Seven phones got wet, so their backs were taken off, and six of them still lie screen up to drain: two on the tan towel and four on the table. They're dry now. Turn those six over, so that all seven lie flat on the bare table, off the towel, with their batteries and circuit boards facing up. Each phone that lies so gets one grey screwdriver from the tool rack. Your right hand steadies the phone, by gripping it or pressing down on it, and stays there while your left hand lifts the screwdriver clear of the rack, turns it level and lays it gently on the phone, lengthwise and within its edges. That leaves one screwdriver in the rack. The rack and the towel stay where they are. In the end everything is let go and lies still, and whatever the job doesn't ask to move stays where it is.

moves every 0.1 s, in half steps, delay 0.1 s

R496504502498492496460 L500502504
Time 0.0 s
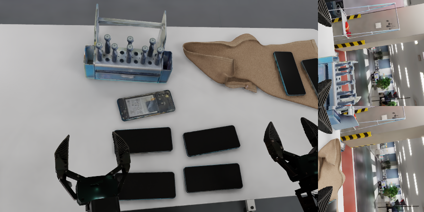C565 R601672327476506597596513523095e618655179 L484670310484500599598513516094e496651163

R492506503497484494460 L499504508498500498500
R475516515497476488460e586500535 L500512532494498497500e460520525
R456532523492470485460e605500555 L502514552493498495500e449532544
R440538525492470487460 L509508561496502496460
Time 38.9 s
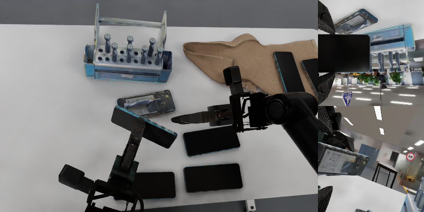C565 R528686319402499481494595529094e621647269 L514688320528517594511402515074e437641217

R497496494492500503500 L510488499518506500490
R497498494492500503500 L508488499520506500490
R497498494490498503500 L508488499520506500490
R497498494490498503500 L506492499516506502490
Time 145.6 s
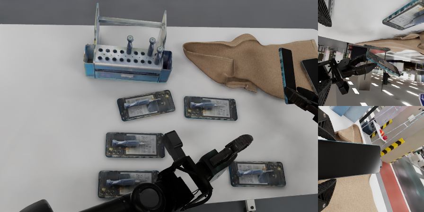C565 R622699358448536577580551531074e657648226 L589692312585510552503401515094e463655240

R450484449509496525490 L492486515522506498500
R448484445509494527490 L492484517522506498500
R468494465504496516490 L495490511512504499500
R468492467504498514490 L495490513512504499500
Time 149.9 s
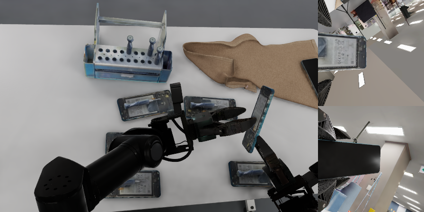C565 R584682318440461570515580558074e632661200 L590674325593469519486421440094e480650258

L510502499
L504502500500500500461
L500504502500500500461
L500502500500500500465
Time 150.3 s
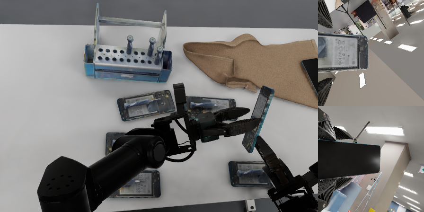C565 R584682318440461570515580558074e632661200 L591674325593469519486421440076e480650258

L500502500498500500479
L500500500498500500482
L500500500500500500482
L500500500500500500482
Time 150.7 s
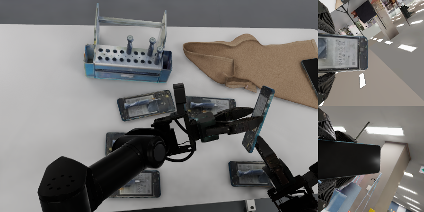C565 R584682318440461570515580558074e632661200 L591674325593469519486421440074e481650258

hold
R502500500500500500521
R502500500500500500521
R502500500500500500518
R504500500500500500510
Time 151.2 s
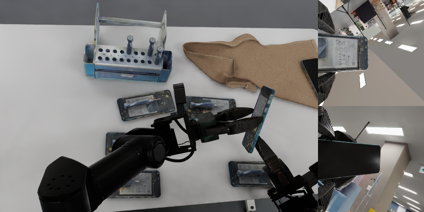C565 R584682318440461570515580558091e633660200 L591674325593469519486421440074e480650258

R516500496e523492504 L486500504
R529500493e530488503 L471500507
R519504492501494492500 L469502508507504511490
R507506493503490488500 L479502506513508523490
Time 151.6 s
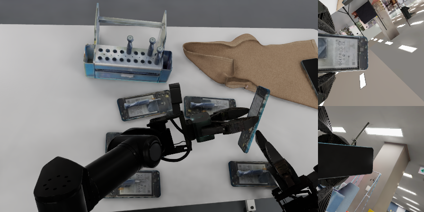C565 R587681317439461569516579559094e637659201 L587676326594472518488421440074e477648259

R504504498506490483500 L483504506517510528490
R502504500508490483500 L482510500519512530490
R500504500508488483500 L482520498519512530490
R500504500508488481500 L482522498519512530490
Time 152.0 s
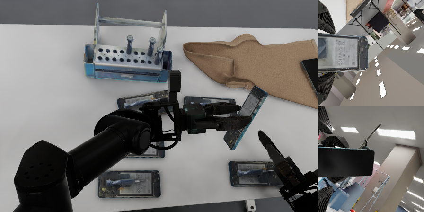C565 R587682316429466562520574564094e641658204 L584679326599492508500428430074e471641263

R496506500508488483500 L481528496520512532490
R494508499508490483500 L481528496520512532490
R492508501506490483500 L481532496519512530490
R494508501506488483500 L481534494519512530490
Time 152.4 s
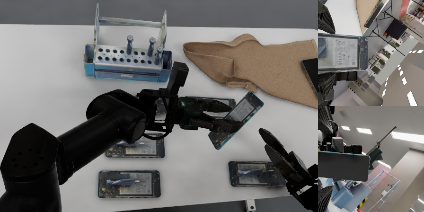C565 R586683316421472554523568570094e645656208 L580686325599514500509439421074e467635267

R494508501508488483500 L479536492519512530490
R494510501508490483500 L479534492519514530490
R492510501508490485500 L481536492519514530490
R492510501508488485500 L481536492519512530490e493480509
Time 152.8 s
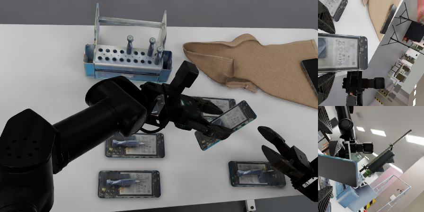C565 R585685317414478546525561575094e648655213 L576694323593536494513453412074e465629270

R494512501508488485500 L479538490520512532490e493482507
R496510502508490485500 L479534492519512530490
R496512502508490485500 L481530494519514528490
R496510500508490485500 L481536492519514530490
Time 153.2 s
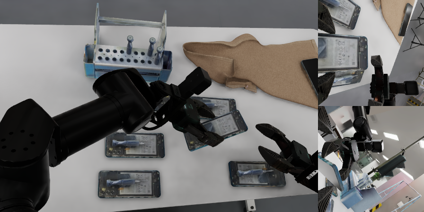C565 R583687317409485538525553581094e650654217 L571703321582557493514469406074e465625272

R496510500508490485500 L485536492519512530490
R496510500508488485500 L487532491519514530490
R498506502505494491500 L493518495512508517490
R500504502505496493500 L496516496512508515490
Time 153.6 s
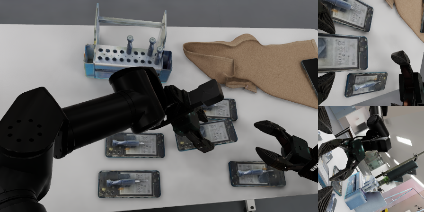C565 R583688317405491532524546585094e651653221 L568710320569573495511483402074e466621275

R500508498505494491500 L492524499512508519490
R500506500505494491500 L496520496512508517490
R502502500503496494500 L500508498507506509490
R502502498502496496500 L498510498505504509490
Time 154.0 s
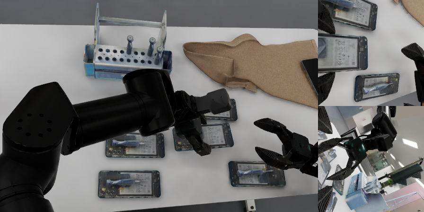C565 R583689317404495528524542587094e652653223 L566714319560580498508491401074e469619276

R500502498502496496500 L498512502507504509490
R500502500503496494500 L500512500509506509490
R500504498503496494500 L500512500507506511490
R500502500504496496500 L502512500507506511490
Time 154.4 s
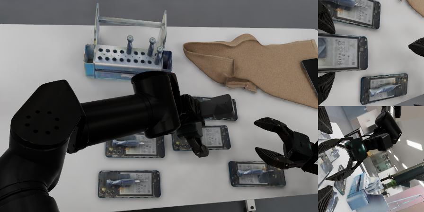C565 R583690317403498526523540589094e652652224 L565717319554584500506496400074e471619277

L502510502507504509490e510506501
L498506502e502508498
L506498497
L504496498
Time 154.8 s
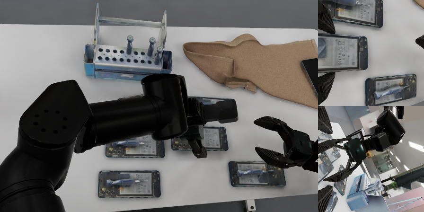C565 R582689317403498525522539589094e653652224 L565719320550587502504499400074e473619278

L504498500
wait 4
L500508500
L502514500
L502518500
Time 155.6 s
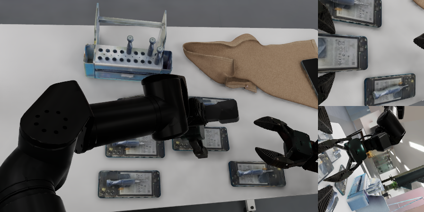C565 R583690317403499525522539589094e653652224 L566719320550586502504499400074e473620278

L500512498
L498512498
L498514500
L498516498
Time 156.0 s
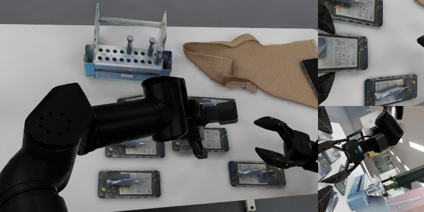C565 R583690317403499525522539589094e653652224 L566721320551586502504500400074e474621277

L500514498
L500510498
L498506498498500500521
L498502498498500500521
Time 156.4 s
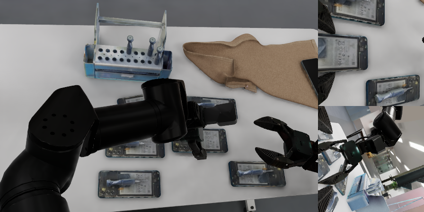C565 R583690317403499525522539589094e653652224 L566723320551586501504499400075e475622277

L498502500500500500518
L500502500500500500510
hold
hold
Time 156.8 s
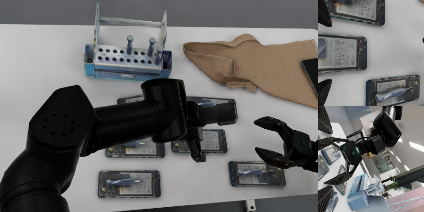C565 R583690317403499525522539589094e653652224 L566723320551586501504499400095e474622277

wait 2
L498482500
L500460500
R498502500503496492500 L495454509506488495500
R498506498508492485500 L492460517511476489500
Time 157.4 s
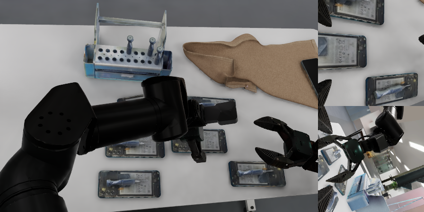C565 R583691317403501524522538590094e653652225 L566718320551586504507500400095e471621276

R496506502510490485500 L472472519509468487460
R492510503510488485500 L460476525508466485460
R488514503508488485500 L450478536509468487460
R488514503508490485500 L448480538509472487460
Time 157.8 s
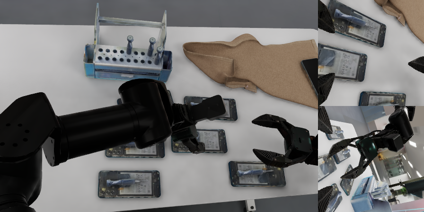C565 R581693317402511516519529594094e654650228 L557713326556580523531505405059e460622271

R492512501505494489500 L459484531507478489466e462516466
R492512503505494491500 L455486529505480491476e464516466
R488516503507494489500 L449484534507478491487
R487514506507494489500 L442482543507476491495
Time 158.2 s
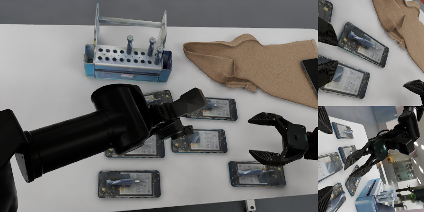C565 R580696317403519512516523596094e654650231 L547710334556574536546508412027e451624264

R486514504505492489500 L444482538507476491500
R486514504507492489500 L442480539507476491500
R486516504507494491500 L440482537507478491500
R488512503504496496500 L460486525503486494500
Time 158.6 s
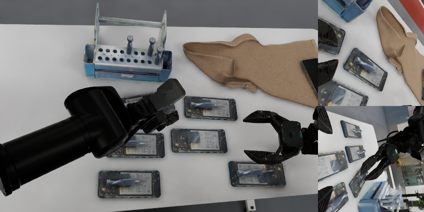C565 R578700317404526508512518598094e653650234 L535707342554569549561509421026e445625258

R488510503503496494500 L460486525503484494500
R486514504505494491500 L449478534507480491500
R484516504505494489500 L436478539507476491500
R488508503503496494500 L460486525504484496500
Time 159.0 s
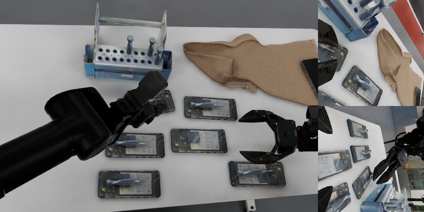C565 R576703318405532505510514599094e652650237 L526703348550564558571508430026e441625253

R488508503503496494500 L460484525506484495500
R484514504505494491500 L449478532507478491500e487510475
R482516504507492491500 L439478535507476491500e487510473
R482518504507492491500 L446474536507474491500
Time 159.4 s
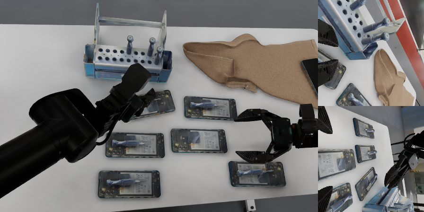C565 R574706318407538502506510599094e651650239 L517700353545559567580507441026e439625249

R484516504507492489500 L446472536507472491500
R486514504505494491500 L455476529507476491500
R488512503505494491500 L464482524505478493500
R488512501505494491500 L472486521505480493500
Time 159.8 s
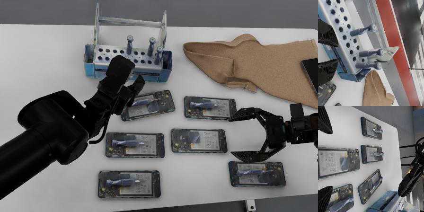C565 R572710319411545499502506600094e650650242 L507695360534554577590504457026e437626247

R490510503503496494500 L478486521505484493500
R490506503504498496500 L482490516504486496500
R492504503 L487492511504490498500
R494506501502496496500 L493492511504490496500
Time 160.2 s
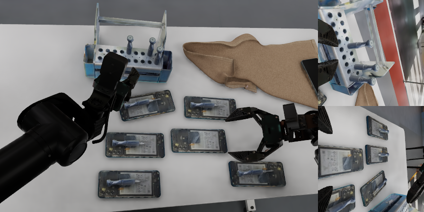C565 R571712319413548498500503600094e649650243 L504693363528550582594503466026e438628246

R494508501503494494500 L493494513504486496500
R492508503504496496500 L496494515505484493500
R494510501504496496500 L496494515505484493500e514524496
R494508501504496496500 L493498511504486496500
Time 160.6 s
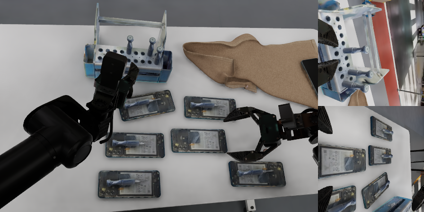C565 R571714319415552496496501600094e649650244 L502692365521546586597500476026e439630246

R494502503 L497496506502492498500
R494498501 L498498504
R496498500 L498496502
hold
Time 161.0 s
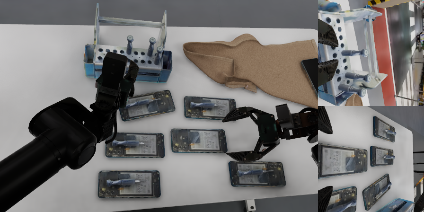C565 R570714319415553496495500600094e648650245 L502692366518545587598499480026e441632246

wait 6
R498514500 L504504518
R496524502 L506506534
R496528502 L506504538
R498520502 L503500530
R500512502 L502500518
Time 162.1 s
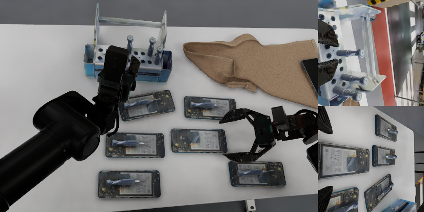C565 R569718319415553496495500600094e646651246 L503693372518546587598499480026e444633249

R500512502 L502498516
R500512502 L502498518
R500512502 L504498518
R502512502 L504498518
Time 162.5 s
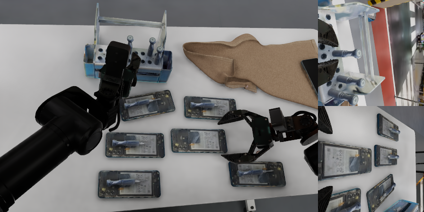C565 R569721319415553496496500600094e644652246 L504693375518546587598499480026e446634251

R502510502 L502498518
R502510502 L502498516
R500506502 L501498510
L500498504
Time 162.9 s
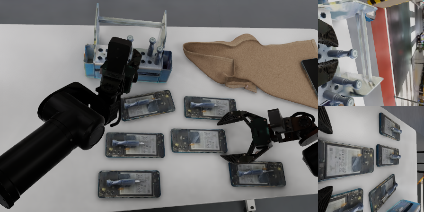C565 R569722319415553496496500600094e643652247 L504693377518546587598499480026e447634253

R502502502500502500461 L500498502502502500474
R502502502500502500461 L502498504502502500474
R502500500500500500465 L500498502502500502482
R502500498500500500479 L498500502500500502488
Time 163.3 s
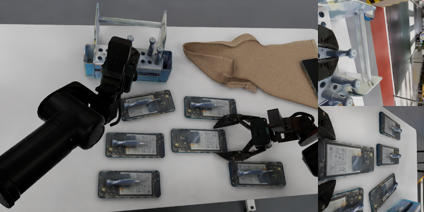C565 R569722320415553497496500600074e643652247 L504693377519545587598499479013e448634253

R502500500500500500482 L500500502500500500488
R500500500500500500482 L500500500500500500488
R500500500500500500482
L500484500
L500466500
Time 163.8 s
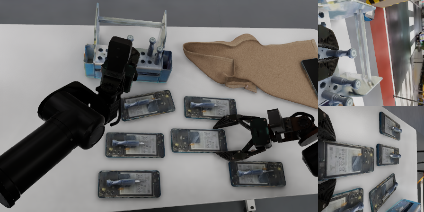C565 R569722320415553497496500600074e643652247 L504693377519546587598500479013e447633253

L500436502
L500418504
L502436496495494491490
L503466488488486481490
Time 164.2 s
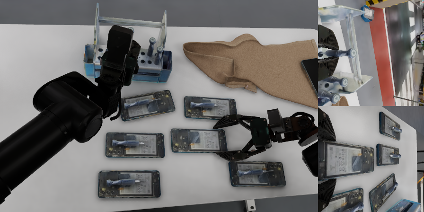C565 R569722320415553497496500600074e643652247 L503681377518547587598497482013e444630253

L508488477481482478490
L511492473481480476490
L517494470481480476490
L521500468479480474490
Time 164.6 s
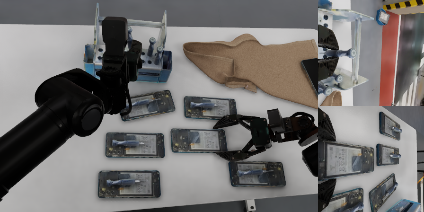C565 R569722320415553497496500600074e643652247 L504680372513556582598479498013e444630252

L528502465479480474490e513526492
L528504465479480476490e517530492
L538510460479480474490
L538510460479478474490
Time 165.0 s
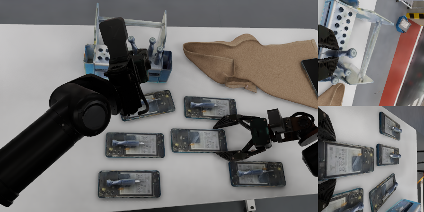C565 R569722320415553497496500600074e643652247 L509681365512566574591463518013e447635251

L543516455479480474490
L545516455479480476490
L547520453477480476490
L553520452479482474490
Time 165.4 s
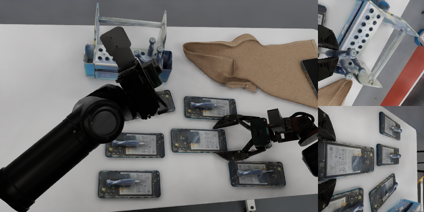C565 R569722320415553497496500600074e643652247 L517685356513575565579453539013e452641250

L553522450479480476490
L555526448477480476490
L539514468486490483490
L535514468486490485490
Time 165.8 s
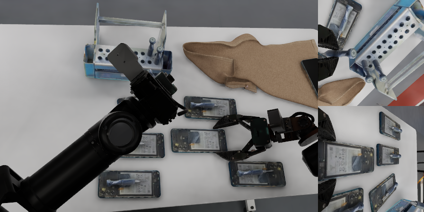C565 R569722320415553497496500600074e643652247 L527690347518581556566448554013e458647248

L542518461482482482490
L542518465486490485490
L540520465486490485490
L542522459482482482490
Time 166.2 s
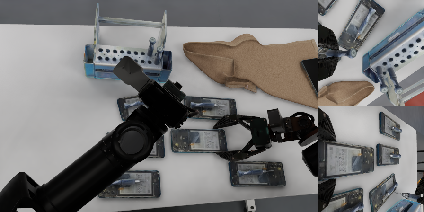C565 R569722320415553497496500600074e643652247 L533693341520585549554448566013e463651246

L540518463484488486490
L540520463484488486490
L544524461482482480490
L538522466484490486490e517510494
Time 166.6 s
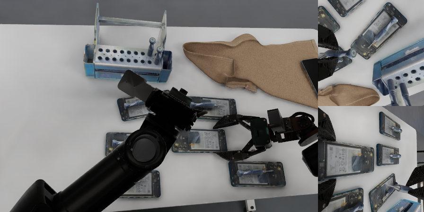C565 R569722320415553497496500600074e643652247 L542698333526587541540451578013e469655244

L535522468484488486490e514506498
L540526465482482482490
L535522470487490487490
L531526470485488488490
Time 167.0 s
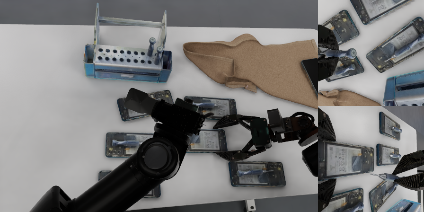C565 R569722320415553497496500600074e643652247 L549702327532589534528457586013e474658242

L531528472480482484490e518506496
L529524473484488486490e506500503
L516520484487490489490
L515520486487486489490
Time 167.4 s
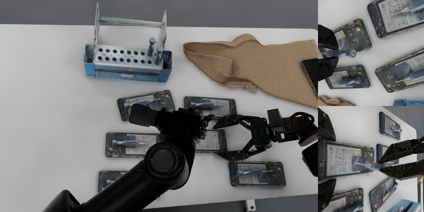C565 R569722320415553497496500600074e643652247 L554707323537589527515466593013e477660241

L519522486487486489490
L515518486489492491490e500498502
L507514493491492493490e491494509
L500512500493492495490
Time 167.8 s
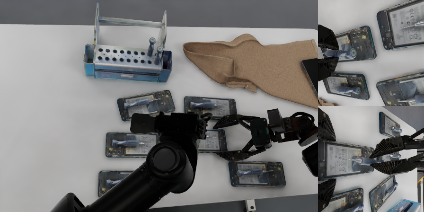C565 R569722320415553497496500600074e643652247 L556711320541588523505473596013e479660241

L504514498493494495490
L504514498493492493490
L504514496491492493490
L504514496491492493490e496498504
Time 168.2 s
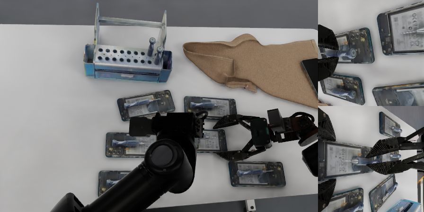C565 R569722320415553497496500600074e643652247 L557714320544588520500477597013e479660241

L504508498496496496490e491494509
hold
hold
hold
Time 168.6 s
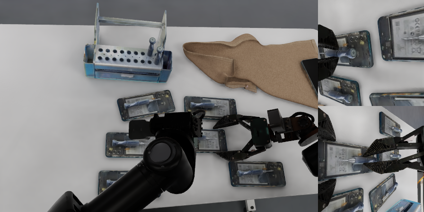C565 R569722320415553497496500600074e643652247 L558715319545587519497480598013e479660241

hold
L500506500500498500490
L500512500
L502514498498498498490
L504508498498498498514
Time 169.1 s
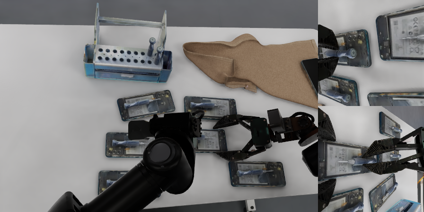C565 R569722320415553497496500600074e643652247 L557717320545587520496480598013e479660241

L502502502500500500514
L500500502500500500512e493494509
L500500502500500500506e493494507
hold
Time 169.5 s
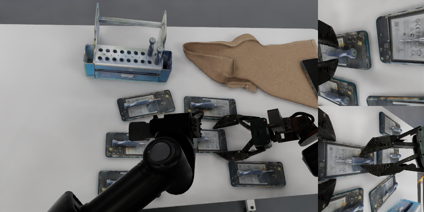C565 R569722320415553497496500600074e643652247 L558717320545587520495480598025e479660242

hold
hold
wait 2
R500500500500500500521 L494474497
R500500500500500500521 L487450493
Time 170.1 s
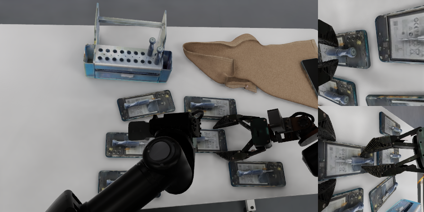C565 R569722320415553497496500600075e643652247 L557716319545587519496481598026e478659242

R500500500500500500518 L490452501
R500500500500500500510 L498468502502502500500
R512480501 L506478503504504500540
R526460501 L511484505506504499540
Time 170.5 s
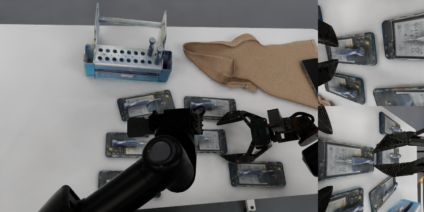C565 R569722319415553496496501600094e645651246 L557708319545587520497479598034e477658244

R537458508498514498500 L517488506506504499540
R538468512496528496500 L521490508508504499540e497494512
R548478515495530494500 L523490508508504499530e497494510
R559482522495530494500 L517494504508504499519
